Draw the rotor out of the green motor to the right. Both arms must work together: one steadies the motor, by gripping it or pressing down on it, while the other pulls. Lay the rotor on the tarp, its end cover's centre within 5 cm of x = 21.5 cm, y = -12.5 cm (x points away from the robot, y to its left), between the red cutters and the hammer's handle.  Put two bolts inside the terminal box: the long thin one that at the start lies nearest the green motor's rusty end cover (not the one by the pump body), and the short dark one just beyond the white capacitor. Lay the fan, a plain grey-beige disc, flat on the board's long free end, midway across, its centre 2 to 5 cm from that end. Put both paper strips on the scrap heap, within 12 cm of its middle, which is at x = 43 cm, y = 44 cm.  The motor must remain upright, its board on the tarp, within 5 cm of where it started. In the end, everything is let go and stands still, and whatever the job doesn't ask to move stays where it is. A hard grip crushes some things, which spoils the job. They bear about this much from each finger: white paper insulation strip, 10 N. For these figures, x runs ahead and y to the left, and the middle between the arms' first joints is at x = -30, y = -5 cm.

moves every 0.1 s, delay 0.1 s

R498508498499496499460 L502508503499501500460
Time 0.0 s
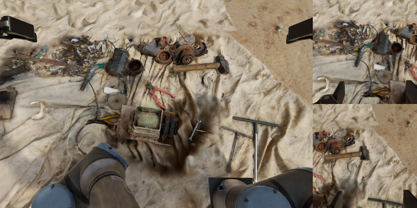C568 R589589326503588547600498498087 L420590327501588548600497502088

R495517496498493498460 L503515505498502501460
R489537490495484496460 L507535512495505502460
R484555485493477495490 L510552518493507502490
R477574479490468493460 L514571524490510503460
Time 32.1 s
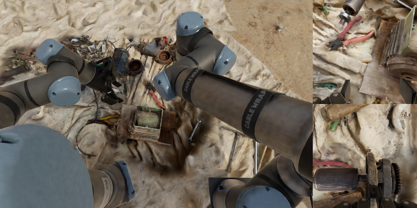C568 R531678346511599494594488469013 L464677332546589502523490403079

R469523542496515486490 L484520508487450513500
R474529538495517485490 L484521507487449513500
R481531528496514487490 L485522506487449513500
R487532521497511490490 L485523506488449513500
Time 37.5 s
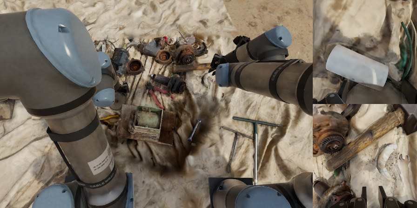C568 R565688366458589516580545461021 L450722349500600500599500517080

R524522498522495543500
R520518497518496535500
R516514498514497527500
R511509498509499518500
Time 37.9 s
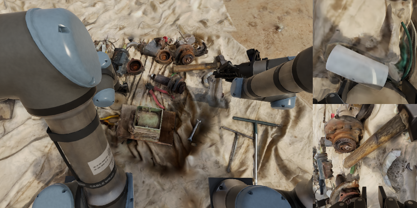C568 R571694366426561528556579477021 L450722349500600500599500517080

R507506498505499511500
R504504498503500506500
R502503498
R501502499
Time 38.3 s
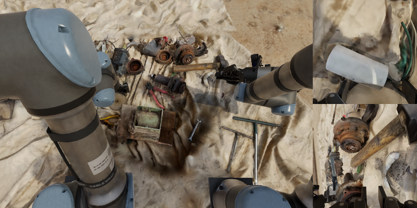C568 R573695366419550530547587482021 L450722349500600500599500517080

R500502499
hold
hold
hold
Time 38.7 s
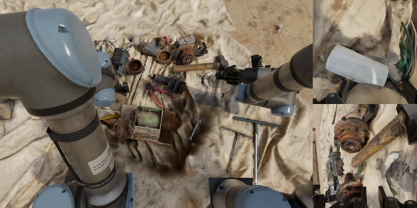C568 R573696366418549531546587483021 L450722349500600500599500517080

hold
hold
R497506503 L499496500500500506490
R494512507 L498492500500500513490
R489522513499500499500 L496489500500500517490
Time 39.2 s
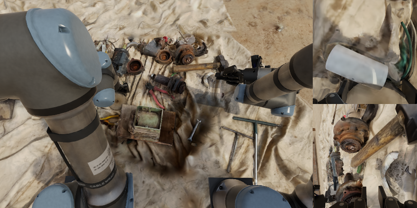C568 R573696366418549531545587483021 L450722349499600500599501517079

R485530518 L494487502500500519490
R485530518 L491488502500500515490
R485528517 L489490502501500510490
R486522513 L488487502501500506490
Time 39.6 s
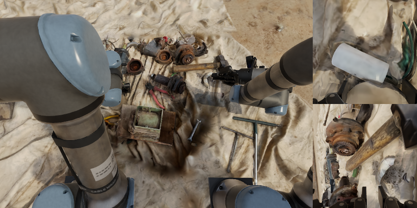C568 R570702369419549531546587482021 L449720349486599499598514517079

R487517510 L488483501501500503490
R487513508 L491474498500500498490
R487511507 L493467493500500493490
R487510506 L497459487500500486490
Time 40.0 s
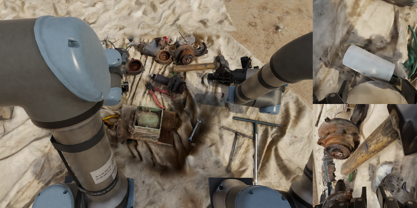C568 R567707372419550531546587482021 L446716349482598500597518517079

R487509506 L500453481500500481490
R488508505 L502460476502488485490
R488508505 L503468473503477490490
R491506504 L504480469505465496490
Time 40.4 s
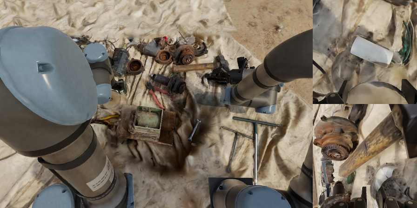C568 R564710373419550531546587482021 L445706345494600500598506520078

R494504503 L504490466505456501490
R494498503502499503500 L504497463505451504490
R494492503503499507500 L503500462505449505490
R492485504505499511500 L504502461505447506490
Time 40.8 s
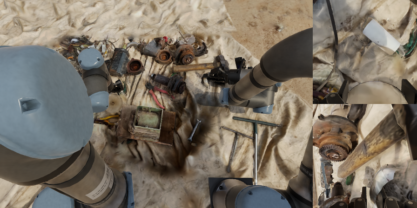C568 R562711374418549531546587482021 L447702337495600502586503551078

R491480504506500514500 L504503461506447507490
R492472504506500514500 L504503461506446507490
R493466503506500513500 L504503461506446507490
R494459502505500512500 L504505465505451506490
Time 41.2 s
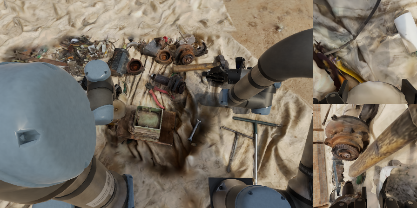C568 R560706375414539532537592486021 L448703327489599502556504583078

R496453502505500512500 L505507468505455506490
R497456502504500510500 L508514473503468504490
R498459502504500509500 L512521477502479503490
R499470502503500506500 L514521482501488502490
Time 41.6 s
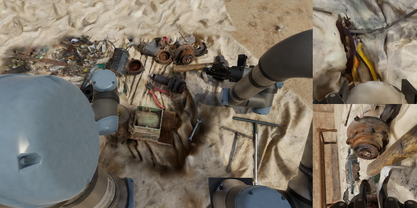C568 R559696375411530534527596489021 L449705320483599501521503598078

R499480501502500504500 L515519487501494501490
R500488501 L515513491
R500493501 L514509494
R500495501 L511505497
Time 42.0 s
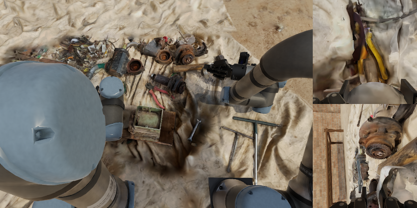C568 R558691375410525534524597490021 L452709316482598500514502599076

R500497501 L507503498
R500497501 L504501499500500500504
L502500500500500500506
L501500500500500500506
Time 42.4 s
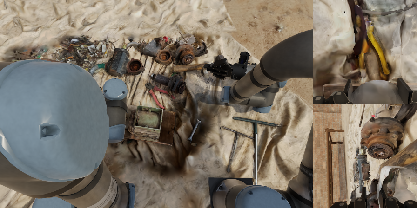C568 R558690375409525534523597491021 L455711315482598500514502599068

L500500500500500500506
hold
hold
hold
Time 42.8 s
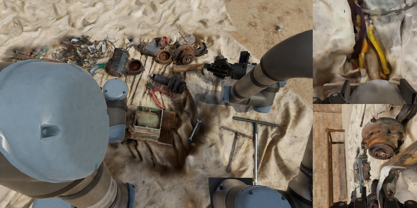C568 R558690375409525534523597491021 L455711315482598500514502599074

R497494502 L500500501500500500514
R493487505 L500500501500500500514
R484470512 L500500500500500500514
R476455518 L500500500500500500514
